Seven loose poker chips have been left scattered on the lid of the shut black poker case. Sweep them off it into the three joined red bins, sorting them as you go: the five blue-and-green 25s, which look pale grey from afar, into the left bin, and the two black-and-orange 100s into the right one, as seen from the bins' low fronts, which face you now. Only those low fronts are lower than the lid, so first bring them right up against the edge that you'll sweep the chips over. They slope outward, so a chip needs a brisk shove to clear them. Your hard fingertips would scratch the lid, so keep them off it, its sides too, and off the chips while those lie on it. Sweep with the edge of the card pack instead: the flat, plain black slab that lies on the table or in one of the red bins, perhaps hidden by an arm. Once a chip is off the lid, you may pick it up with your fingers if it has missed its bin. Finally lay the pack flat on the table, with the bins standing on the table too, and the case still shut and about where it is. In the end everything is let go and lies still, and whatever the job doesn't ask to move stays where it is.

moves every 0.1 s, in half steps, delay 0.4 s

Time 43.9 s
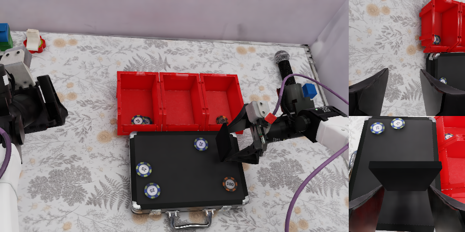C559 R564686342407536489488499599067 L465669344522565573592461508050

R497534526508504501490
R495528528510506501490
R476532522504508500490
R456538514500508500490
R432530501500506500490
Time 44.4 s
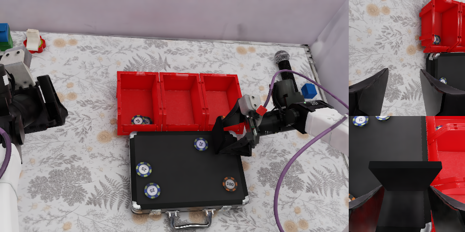C559 R564693348407536490489499599067 L465669344522565573592461508050

R408516493
R417512489
R415514489500502498490
R416516493
R428516497
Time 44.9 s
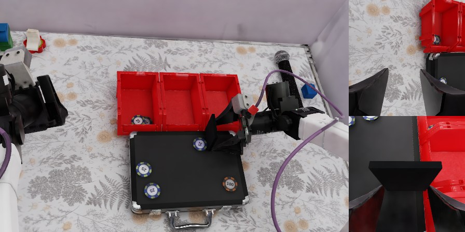C559 R557696350406535493493499600066 L465669344522565573592461508050

R420516492
R414516491500504496490
R424516492500504496490
R423522484497500494490
R426530478493498491490
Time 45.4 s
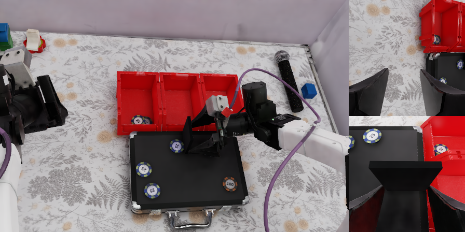C559 R542696347406534492491499600066 L465669344521565573592461508050

R450510481493500491490
R472490481493500489490
R494452501499508494490
R500414522506512501490
R489416493510512503490
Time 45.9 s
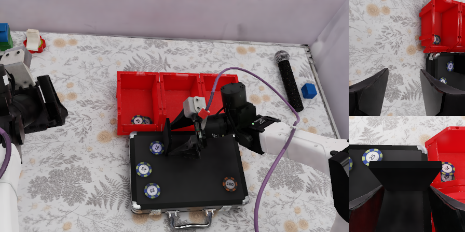C559 R529697344407535489488500599067 L465669344521565573592461508050

R474418463514508505490
R468436444513506507490
R462462422510502505490
R462476420510502505490
R462476422510504505490
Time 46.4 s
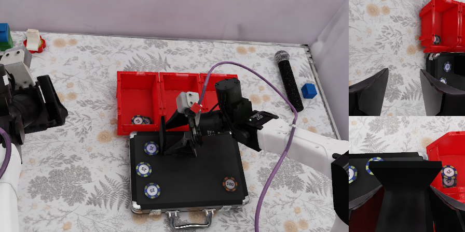C559 R528690344408537492493503600067 L465669344521565573592461508050

R469466451513504507490
R465454452517502514490
R463448450518502516490
R459452431518500518490
R460452440518498518490
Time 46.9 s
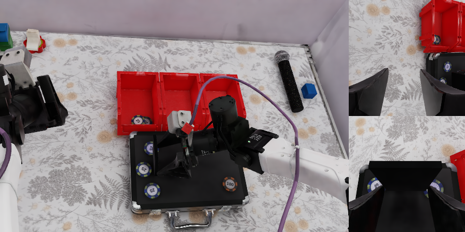C559 R522691326409540489490506599067 L465669344521565573592461508050

R467474448516498516490
R476500459513500513490
R482514464511500509490
R483516474511500509490
R481512490511502511490
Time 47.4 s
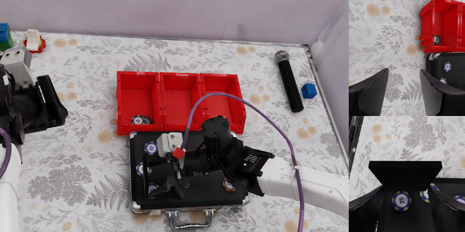C559 R517689314409538486486503599067 L465669344521565573592461508050

R486518501511502511490
R490528499509498509490
R516530500508498505490
R540526502508498505490
R570530503502500498490
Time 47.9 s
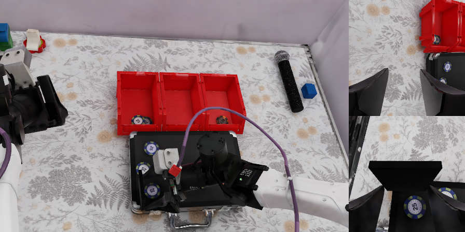C559 R516694309408537486485502599067 L465669344521565573592461508050

R592536505497504492490
R578534504495506487490
R553516497495506485490
R527496489493504485490
R508454501499510492490
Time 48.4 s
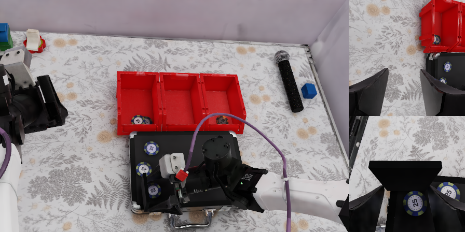C559 R522696310407534485484500599067 L465669344521565573592461508050

R488414521506518501490
R497418526510530503490
R507430527511538507490
R523458514510538505490
R519482506506528503490
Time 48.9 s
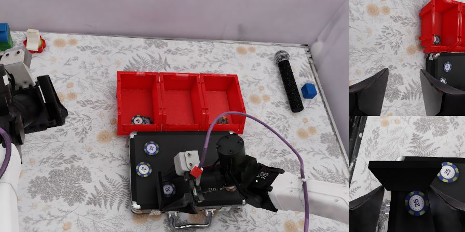C559 R528695310409539487488505599066 L465669344521565573592461508050

R516490502506522505490
R510486499507518507490
R511480495509514507490
R507470495513512511490
R504464496515512512490
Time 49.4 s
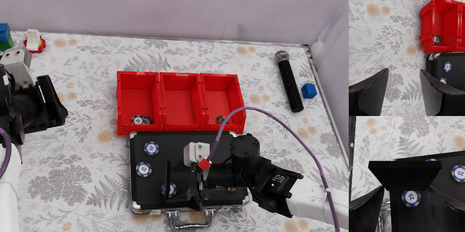C559 R531689313408540503505503600066 L465669344521565573592461508050

R507470495513512511490
R502472496513510511490
R498472502513508511490
R493472505513506511490
R491472505513504511490
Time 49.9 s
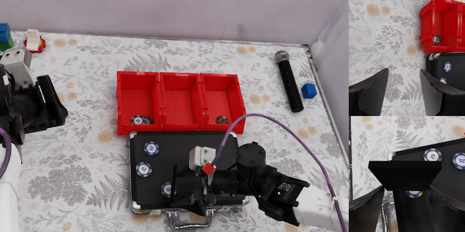C559 R534690311409541509512504599066 L465669344521565573592461508050

R489470505513502511490
R490470503513502511490
R492472503511502511490
R493476505509502509490
R495486506505502507490
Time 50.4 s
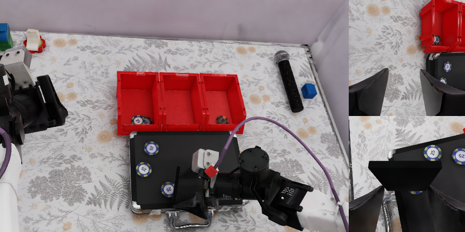C559 R535690310410541511514503599066 L465669344521565573592461508050

R498496504
hold
R500504498
R500504498
R500504498
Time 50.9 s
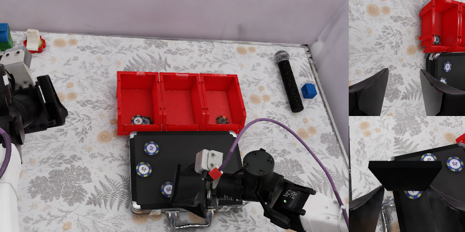C559 R534686311408536514515499599066 L465669344521565573592461508050

R500504498
R500504500
R500504498
R500504500
R500504500
R500504500
R500504500
R500504500
R500504500
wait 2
R497502530500512498490
R496498562500526500490
R495494572500530500490
R491482592502538502490
R489474607505542507490
R490474595505536507490
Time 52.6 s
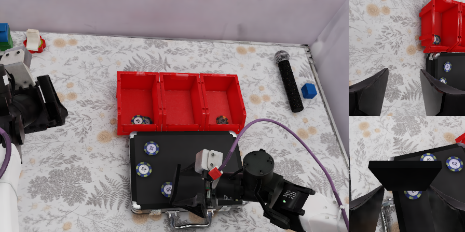C559 R534688312409538516517500599066 L465669344521565573592461508050

R488468597509536509490
R482456599511534513490
R478448594514530516490
R483478585513526513490
R491514569509522509490
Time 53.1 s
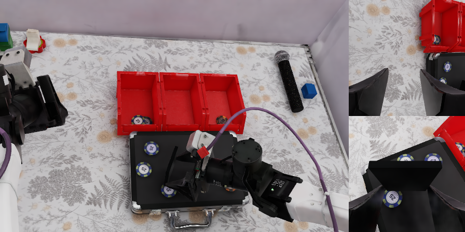C559 R533690325414541531535501594066 L465669344521565573592461508050

R497530550505516507490
R498530538505512507490
R503516530507510507490
R506512525507510507490
R498518538506516505490
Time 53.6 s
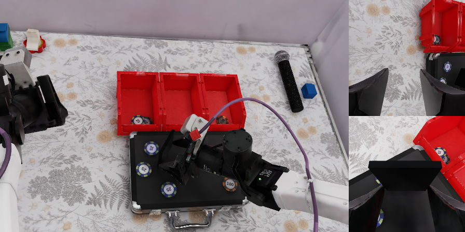C559 R529693335418539541545500589066 L465669344521565573592461508050

R491522551504524504490
R491522549502536502490
R496522540498548498490
R506524521494556495490
R509526507493562493490
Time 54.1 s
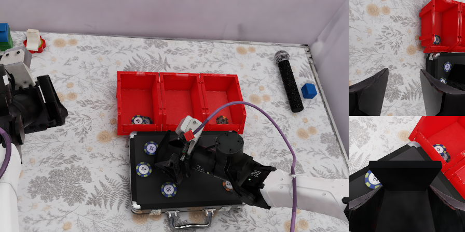C559 R527697339418536545548500588066 L465669344521565573592461508050

R514528505493564493490
R516530504491566493490
R520532504491566491490
R522534502491566491490
R524538500491566489490
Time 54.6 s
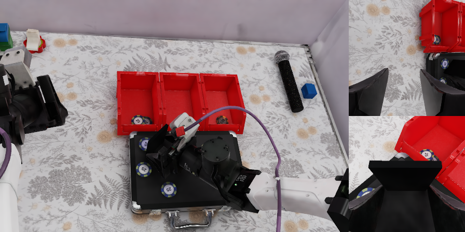C559 R524697342432533566569499572067 L465669344521565573592461508050

R526538499491566489490
R510532497493558489490
R495526493493548491490
R491528511493530487490
R495532528493518485490
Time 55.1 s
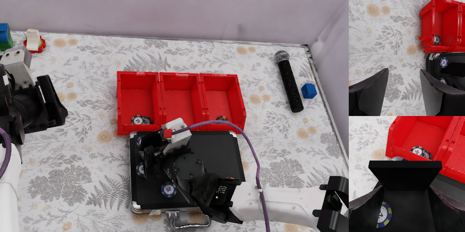C559 R521696342457534584589501545067 L465669344521565573592461508050

R512532558492514483490
R520534578492514481490
R531536594490516479490
R534486564493518487490
R534436524497516494490
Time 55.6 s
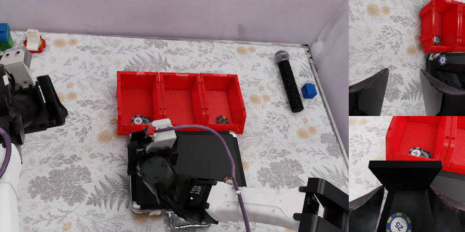C559 R515696343472535589595501530067 L465669344521565573592461508050

R532434467498516496490
R528432439502518498490
R526432426506520503490
R519442430508516505490
R522454446506514503490
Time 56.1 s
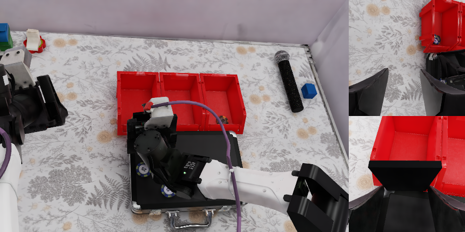C559 R518696354481540590597497522067 L465669344521565573592461508050

R526464464506514501490
R529468473506512499490
R526466479508510501490
R524464480508510501490
R522462482508510501490
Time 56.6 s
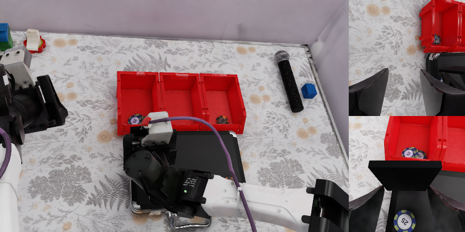C559 R516691340482540590598499520066 L465669344521565573592461508050

R522462484508510501490
R520462486508508501490
R519458488508508503490
R521458494510510503490
R522458498510510503490
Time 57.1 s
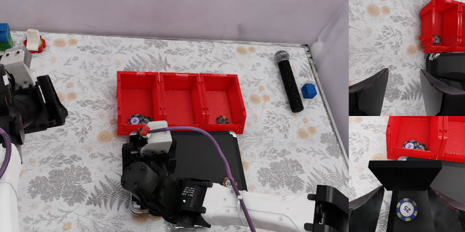C559 R516691335482541590598498520066 L465669344521565573592461508050

R524460502510510503490
R524460504508510503490
R524462504508510501490
R524462504508508501490
R522464504508508501490
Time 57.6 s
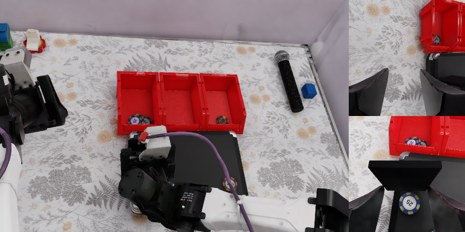C559 R515691333482540590598498520066 L465669344521565573592461508050

R516476504506506501490
R510494501
R504510498
R500516498
R498514498
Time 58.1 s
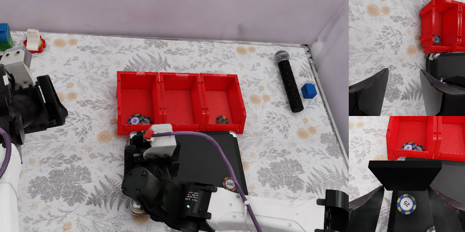C559 R517685334484536592599500517066 L465669344521565573592461508050

R498514500
R498512500
R498512500
R496510500
R496510500
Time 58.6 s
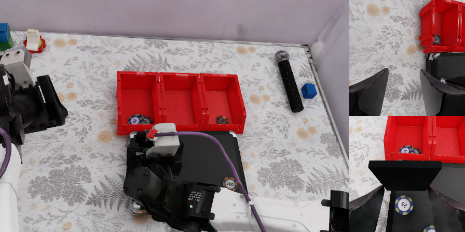C559 R518685334486536592599499516066 L465669344521565573592461508050

R496510500
R496510500
R496508500
R498504500
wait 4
R503498470500504504490
R508500441499510506490
R512500427501514506490
R510514427504514504490
R506526440506512503490
